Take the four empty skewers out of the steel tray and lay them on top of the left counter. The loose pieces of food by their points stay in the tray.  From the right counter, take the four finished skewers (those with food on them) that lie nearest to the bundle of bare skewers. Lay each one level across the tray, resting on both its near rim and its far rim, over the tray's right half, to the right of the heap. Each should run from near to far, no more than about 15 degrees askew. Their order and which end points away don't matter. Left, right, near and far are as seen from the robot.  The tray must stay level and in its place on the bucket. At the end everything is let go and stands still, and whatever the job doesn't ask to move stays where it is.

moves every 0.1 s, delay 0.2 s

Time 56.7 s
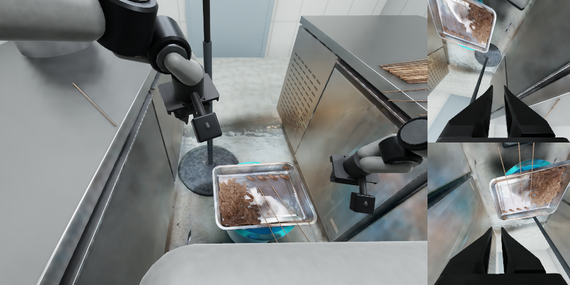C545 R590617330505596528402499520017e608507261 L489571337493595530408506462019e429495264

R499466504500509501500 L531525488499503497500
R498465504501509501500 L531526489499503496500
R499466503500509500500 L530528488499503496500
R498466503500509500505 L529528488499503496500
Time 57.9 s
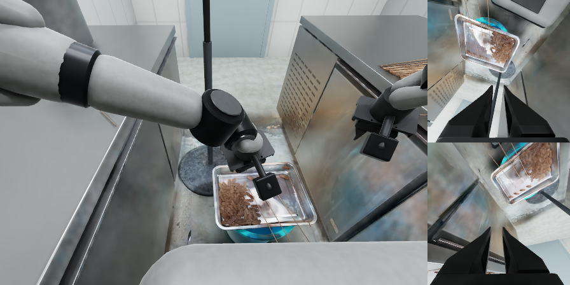C545 R590578333514597522417500556021e606497244 L522601326509595529407518467019e442510289

R511471506501512500500 L528528490499502496500
R514475506501513500500 L528528489499501496500
R515478506501513500500 L528527488499501496500
R517482506501513501500 L528527488499501496500
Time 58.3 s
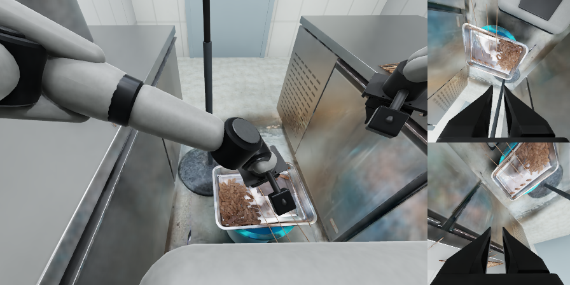C545 R592568334517597519426500568021e605495242 L532611323514595528408523468019e448519297

R519485506501512501500 L529527490499501496500
R521487506501513500500 L529527489499502495500
R522491506500513500500 L528527488499502495500
R523494506500512501500 L528527488499501496500
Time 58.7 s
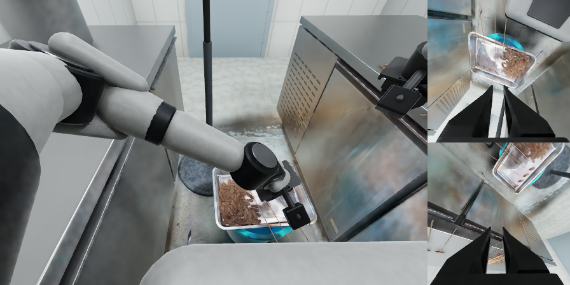C545 R600562337520597517439499579021e605495242 L543621319520594527409528469019e456530303

R524496506500512501500 L528526489499501496500
R525500506500512501500 L529526488500501495500
R526501507500512500500 L528526488500501495500
R527502506500513501500 L529526487499501496500
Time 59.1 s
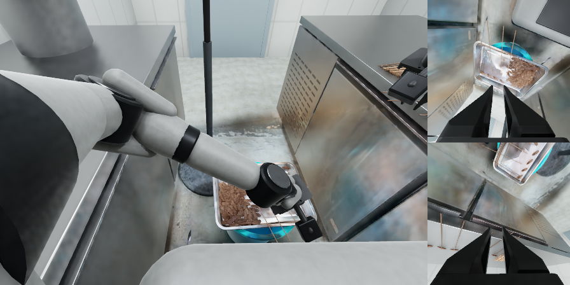C545 R610560339522597513453499588021e605495243 L553631316525593526410532470019e464541305

R526502506500513501500 L529526489499501496500
R527502507500512501500 L528527489499501496500
R526503507500512501500 L526528489499501496500
R526503507500512501500 L524530491499501496500
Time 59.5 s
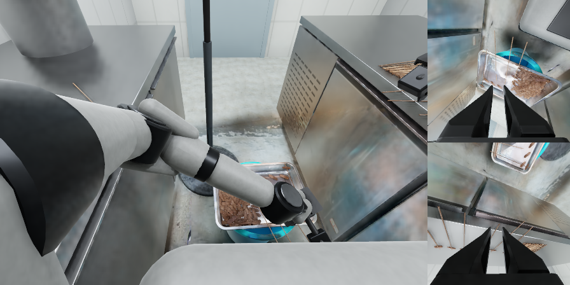C545 R622560341524596510469498595021e606496247 L563642313529592525411536470019e472553304

R525504506499512501500 L521531493499501497500
R523503506500511500500 L517529495499501497500
R515503504500508500500 L514519495
R512502504500506501500 L509516497
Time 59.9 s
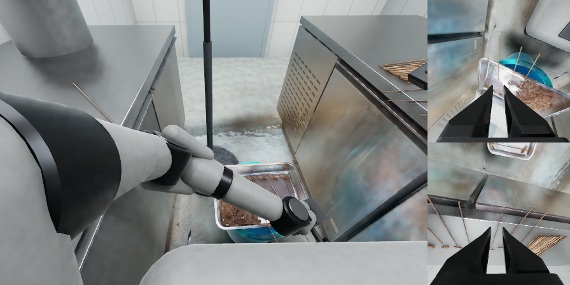C545 R633561343526596505485499599021e606497252 L570654312532591525413539470019e479562302

R512500505500506501500 L507516499
R512501503500506501500 L505516500
R508502503500505501500 L505513498
R507502503500504501500 L506510497
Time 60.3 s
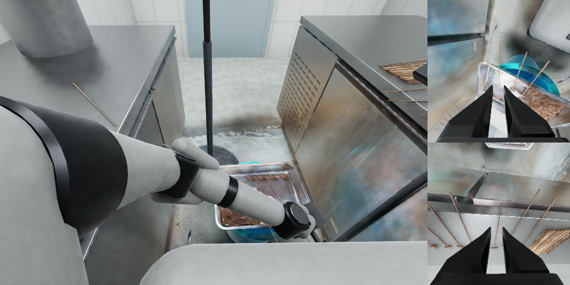C545 R638562345526596503492499600021e606498255 L572660313533591525413539470019e482567299

R505501503500504501500 L505508497
R504501502500503501500 L504507498
R503500502 L503506498
R503500502501502501500 L503506498
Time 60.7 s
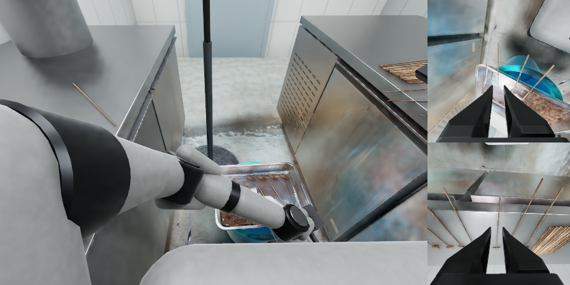C545 R641562345526596502496499600021e606498257 L573663313533591524413539470019e483569298

R503500502500503501500 L504506498
R503501502 L504506498
R502500502 L503504498
L503502498
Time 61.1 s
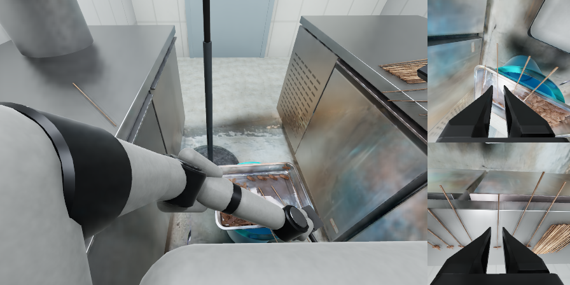C545 R643562346526596501499499600021e606499258 L573665313533591525413539470019e484570297

L502501498
R498500501 L502500498
L502500498
L502500498
L502501498
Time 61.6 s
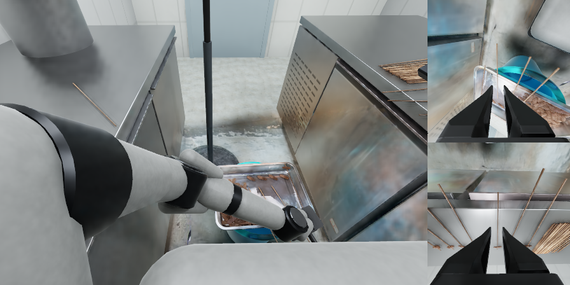C545 R643562346526597501499499600021e606499258 L573666313533591524413539470019e484571297

L501501498
L501501498
hold
hold
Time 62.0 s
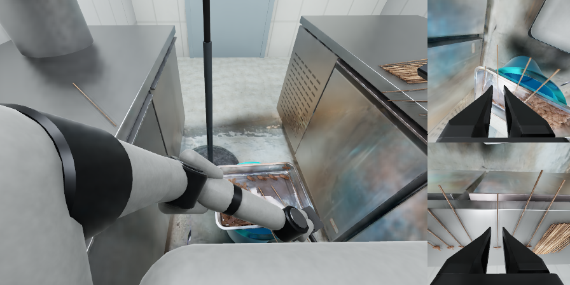C545 R643562346526597501499499600021e606499259 L574666313533591524413540471019e485571297

R500505501500501500500 L506510497
R500509501 L512519495
R501511501 L512521493
R500511500500501500500 L512517493
R500515501 L512516495
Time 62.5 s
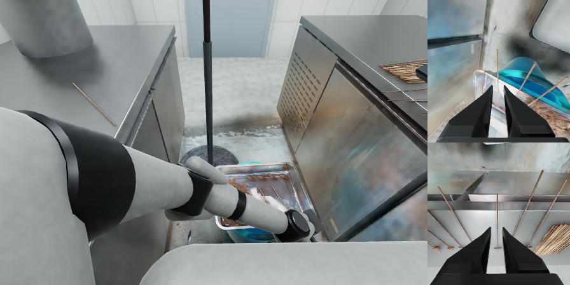C545 R642564346525597500500500600021e606499259 L577671312533591524413540471019e489574294

R500520500 L511518495
R499521500 L510517495
R498519500 L509516496
R498514501 L507514499
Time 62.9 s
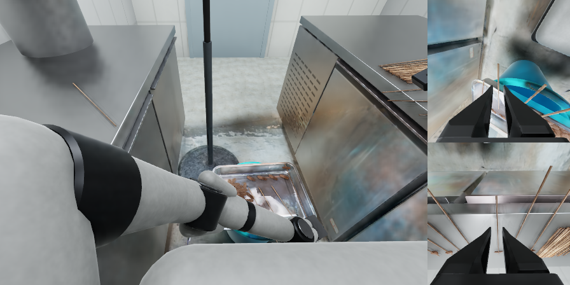C545 R644569346525597500502499600021e606500260 L581678310533591524413540471019e494579289

R498512500 L506512500
R498510500 L504508501
R498509501 L503504501
R498507500500499499495 L502502502500499500495
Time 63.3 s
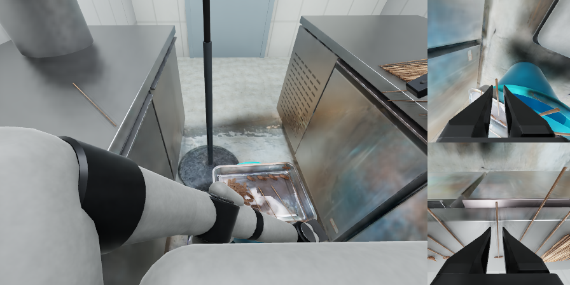C545 R643572346525597500502499600021e606501261 L583682310534591524413540472019e499581286

R498505500500499499495 L500501502500499500495
R498506501500499500495 L500501502500499500495
R498506501500499500495 L499501502500499500495
R499506500500499499495 L499501502500499500495
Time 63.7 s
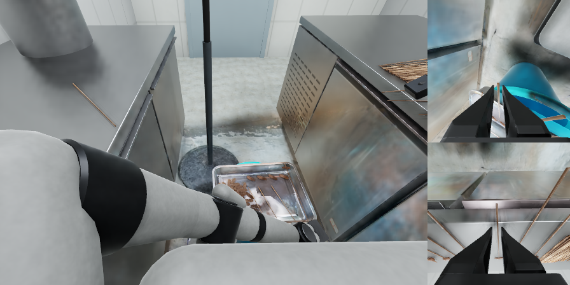C545 R643572346525597500502499600016e606501261 L583683310534591524413540472014e500581285

R499506500500499499495 L499501501500500500495
R498503499500499499495 L499501501500500500495
R498503499500499500495 L499501501500500500495
R498503500500499500495
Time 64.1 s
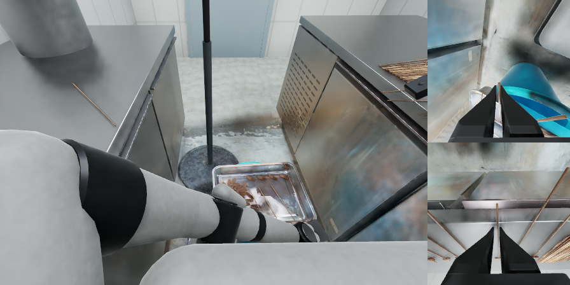C545 R643572346526597501502499600004e606501260 L583682310534591524413540471001e500581285

R499503500
R499503500
R498503500 L500501500500500500508
R498498500500499500508 L499494498
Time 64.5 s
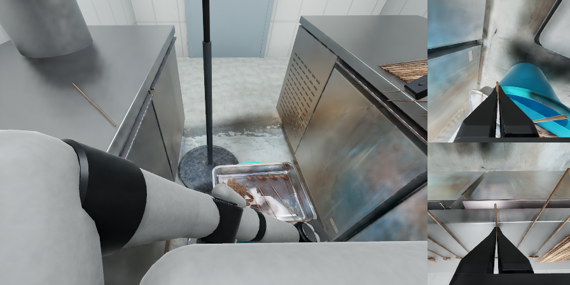C545 R643572346526597501502499600002e606501260 L583682310534591524413540471001e499581286

R497493500 L498487497
R497484500 L495478498
R497476501 L490475499
R497471500 L487470497
R497467501 L487466497
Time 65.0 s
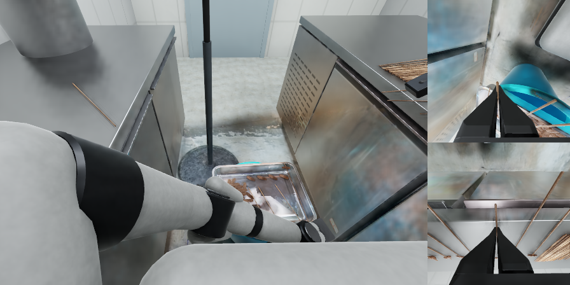C545 R642568346526597500501499600002e606500259 L584672307536590523414542471001e494577291

R498477500 L490481499
R500489500 L492497503e493500502
R502498498 L492505502e496505499
R502499498 L495504500
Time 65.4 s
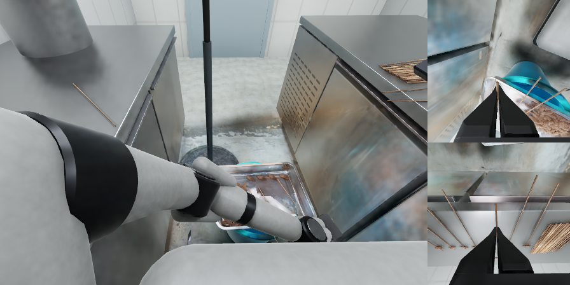C545 R640561346526597502500498600002e605498258 L582664307535590524413541472001e490573295

R502498498 L499502497
R502498498 L500501497
R501499499 L500501498
hold
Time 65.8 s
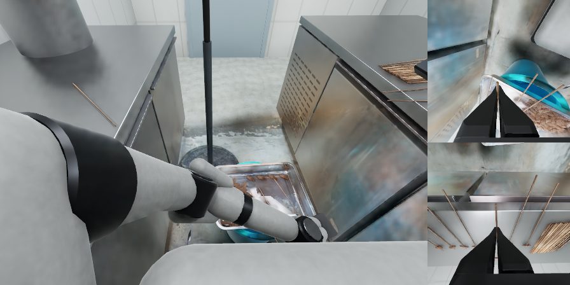C545 R641561346526597501501499600002e605498258 L581665307534591524413540472001e489574294

hold
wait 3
R494500499500496500490 L497491498500500500490
R488500498500492500499 L496481497
R480501498500488500499 L490472500501500501500
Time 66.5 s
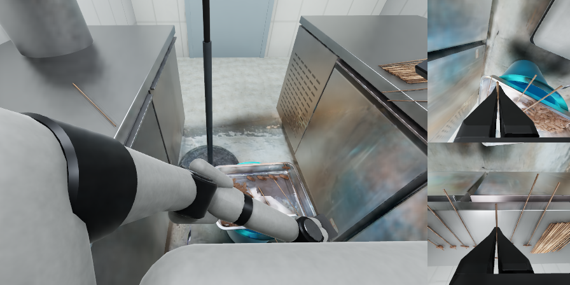C545 R640561346526597501500499600001e605498257 L581664305534591524413540471001e488573295

R479503496500486499499 L481471506501499503500
R482503497501487499499 L481473507
R483501498501488499499 L479475511501499503500
R483502498501488499500 L475476513501499504500
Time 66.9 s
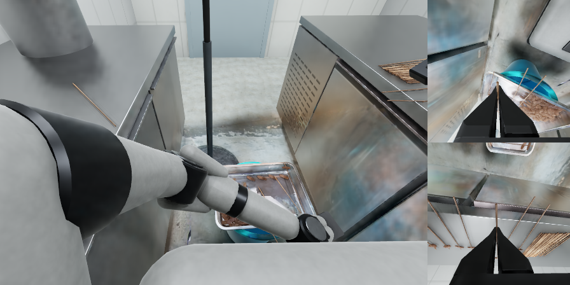C545 R632561345525597505482499598001e606497254 L577652304533591523413539471001e483566299

R481502498501487500500 L473476514502499504500
R481502497500487500500 L472476516502499504500
R481502497500487499500 L471477515501499504500
R481503497501487499500 L472477516501499504500
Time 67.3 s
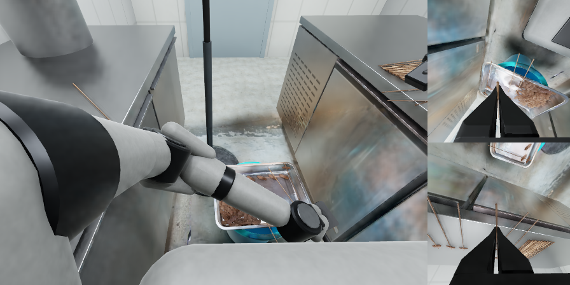C545 R625561344523597509466499594001e606496251 L568642307529593524411535471001e475557303

R480503497501487500499 L472477514501499504500
R481502497500487500500 L472476514501499504500
R481502497500487499500 L473476514502500504500
R480503497501487499500 L472476514502500504500
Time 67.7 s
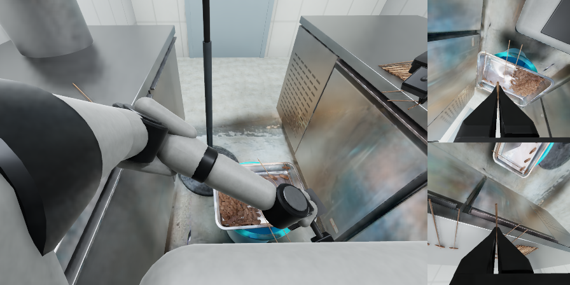C545 R617561342521597513450499587001e606496248 L557633311524594525410531469001e467547305

R480503497501487500500 L472476513501500504500
R481503497500487500500 L473476513501499504500
R481503497500487500500 L473476513501499504500
R479504497501487500500 L473475512501500504500
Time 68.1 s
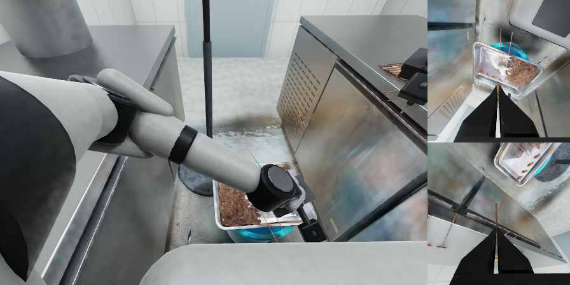C545 R610561341519597517436499577001e606496246 L547623315519595527409527469001e459536304

R480504497501487500500 L473476513501500503500
R480505496500487499500 L472476513501499503500
R481507496500487499500 L472475512501499504500
R479508496500487500500 L473474512501499504500
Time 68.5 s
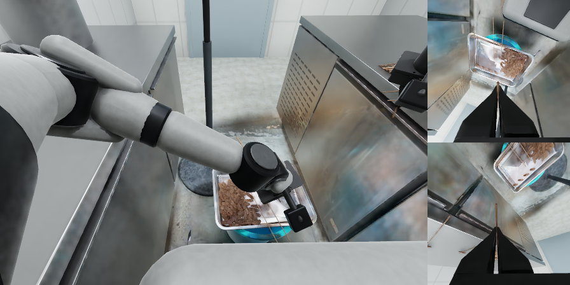C545 R603562340516597520424499565001e606495246 L536614319515595527408523469001e450525300

R480510496500487500500 L474474512501500504500
R480512496500486500500 L473475512501499504500
R481513496500487500500 L474475512501499503500
R482518496500487500500 L473474512501499503500
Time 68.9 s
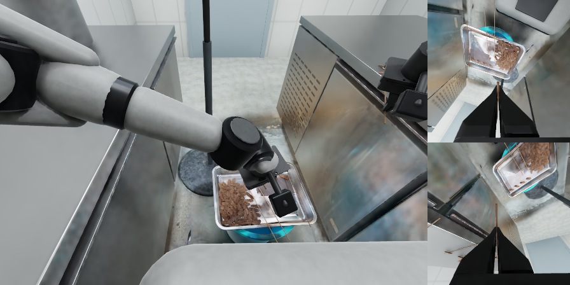C545 R596564339513596523414499551001e606496246 L526604323509596527407518468001e443516293

R481524495500486500500 L472474512501499504500
R482527493499487500500 L474474511501499504500
R484530494499488500500 L475474511501500503500
R486534495500488500500 L474474510501500503500
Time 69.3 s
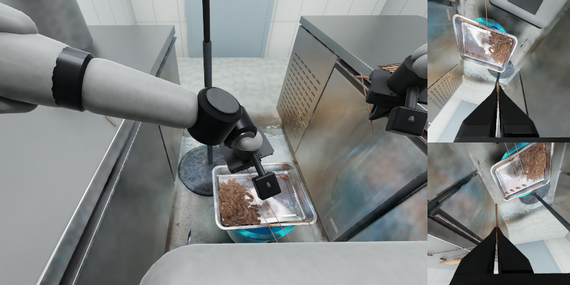C545 R589572337509596527406499534001e606497247 L515594327504596528407513467001e436507284

R487537494499489501500 L473474511502499504500e492479474
R488538494500490501500 L473474510501499504500e494480475
R489537497501491500500 L473473512502499503500
R489538495500491500500 L470475514501498503500
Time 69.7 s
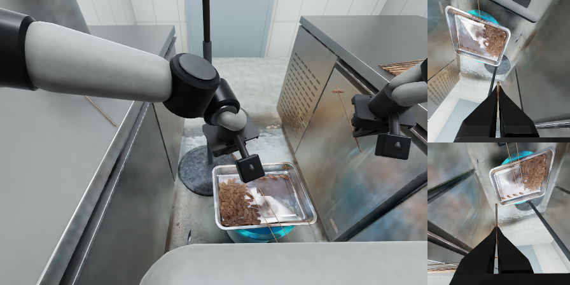C545 R586583336506596528402499522001e607498250 L507585329500596528406510467001e432502276

R489537495500491501500 L471475513501498503500
R489537495500491501500 L469476512501497503500
R489537495500492501500 L469478511501497503500
R489538495500492501500 L468479511501496503500
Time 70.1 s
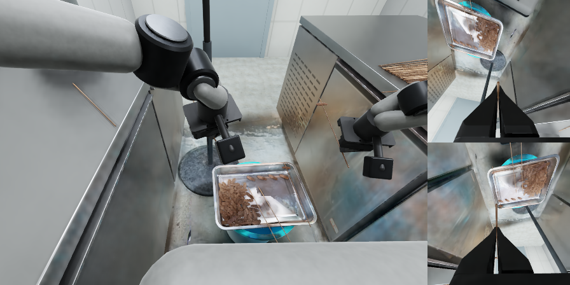C545 R584597335503596529401500511001e608502255 L495576333495596528407506465001e429498268

R489538495500492501500 L467480510501496502500
R490537495499493501500 L467481509501496502500
R492537496499494501500 L465484508501495502500
R495538498500495501500 L464486507500495501500
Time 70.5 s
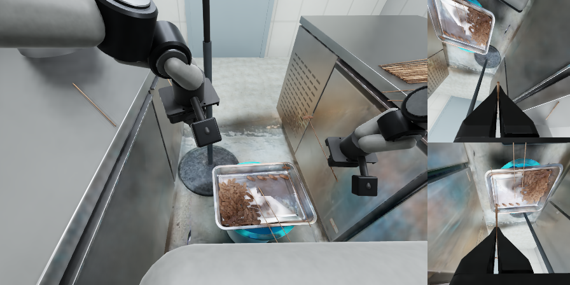C545 R581612334500596529400500500001e608507262 L481569337490595528409502459001e427496260

R495538496500496501500 L464487507500494501500
R494538496500496501500 L463488507501494501500
R495538497500496501500 L463491505500494501500
R496537497500497501500 L463492505500493501500
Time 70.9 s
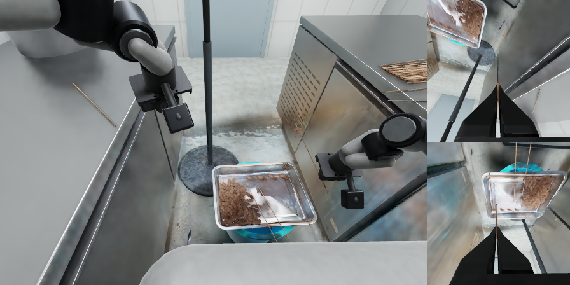C545 R580625334499595530400500496001e608513269 L467565339486595527412500453001e425496254

R496538496 L463494504500493500500
R495538497 L463497502499493499500
R495537497 L462498502500492499500
R495537497 L462501502499492499500
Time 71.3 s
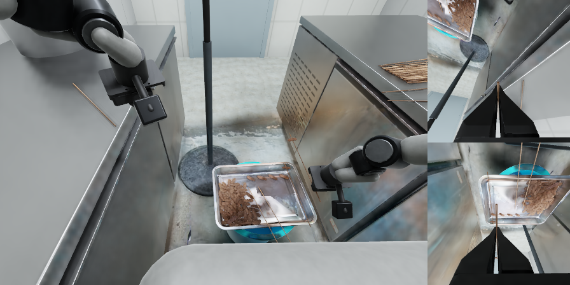C545 R581638333499595530400500495001e607520274 L455563340483595525416500446001e423496250

R496537498 L463503501499493499500
R495534499 L465503501499493499500
R494522500 L478501501500496499500
R494517500 L483501501500497499500
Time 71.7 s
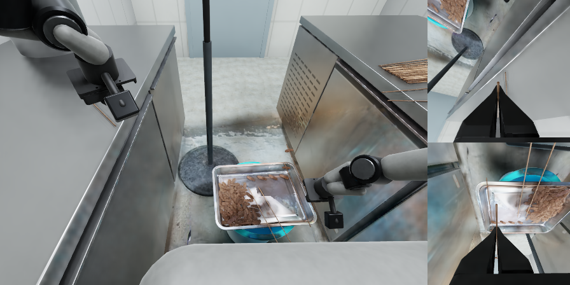C545 R581651332499596529400501495001e606529279 L441564340481596521423499437001e422497247

R496516502 L483501501500497499500
R496517501 L481501502501496499500
R494515499 L485500502501497499500
R495512501 L489500502
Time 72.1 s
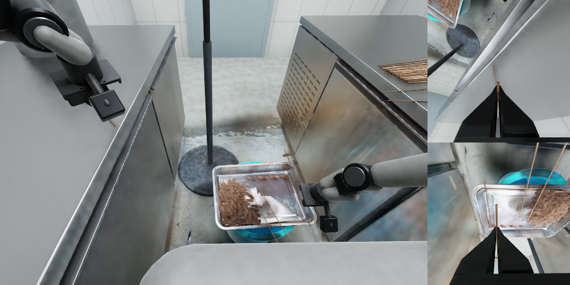C545 R581657332499596529400500495001e605534282 L434565340481596520426499433001e421498246

R495509502 L490500501500499500500
R496508501 L491500501500499500500
R496507501 L492499501501499500500
R496506501 L493499501501499500500
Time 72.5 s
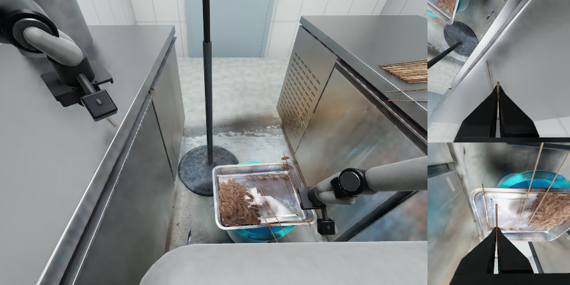C545 R581661332499596529400500495001e604537283 L431565340481596519427499431001e421498246

R496506501 L493499501500499499500
R496506501 L493500501500499499500
R496505501 L494500501
R495503501 L498500501
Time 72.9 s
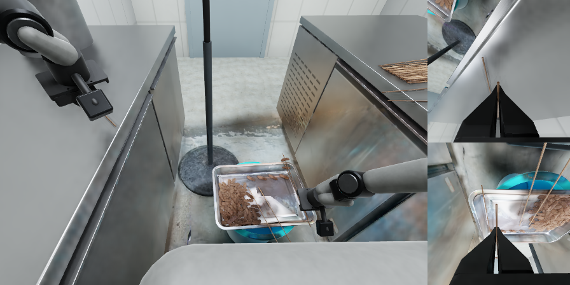C545 R581663332499596528400500495001e604539283 L428565340480596519429499430001e421498246

R496501502 L498500501
R497501502
R496501502
R497501501
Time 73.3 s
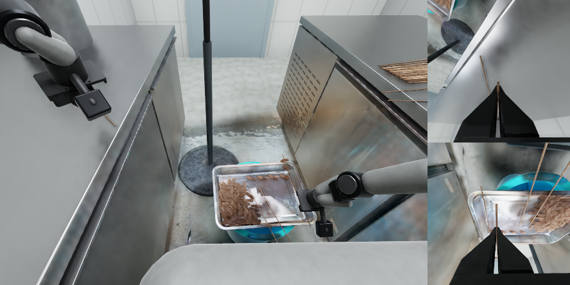C545 R580663332498596529400500494001e604539284 L428565340480596519429499430001e421498246

R498501500
hold
hold
hold
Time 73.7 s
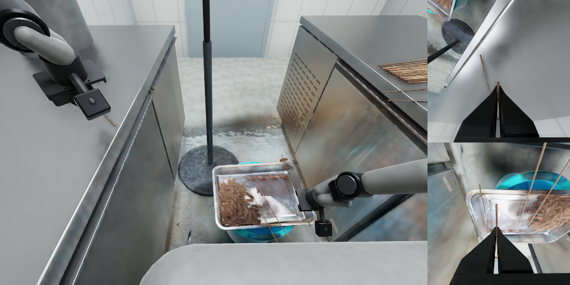C545 R580664332498596529400500494001e603541284 L427565341481596519429500430001e421498246

R500513500499499500500 L500506500
R501523500 L500511500
R501527497 L499513499500499500500
R499517496 L499510498
R499513499 L501509499
R500511502 L502509500
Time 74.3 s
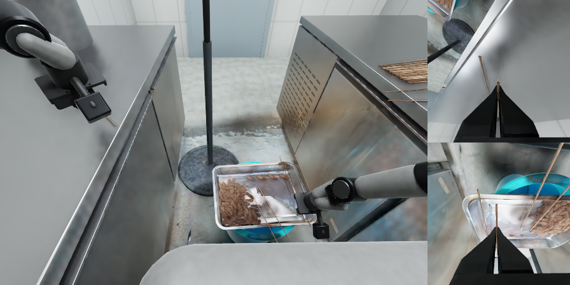C545 R580672332497596528400499493001e601546285 L427568341481596519429500430001e421499246

R500513500 L502510499
R499512497 L502509499
R500509499 L502507499
R500507501 L502506499
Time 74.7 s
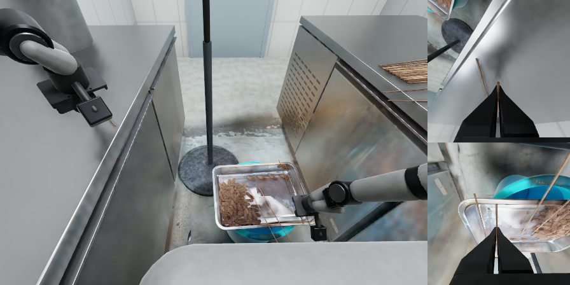C545 R580676332497596528400499493001e600549286 L427570341481596520429501429001e421499247

R501506501 L502506499
R500506500 L502506499
R501506500 L502506499
R500506500 L502506499
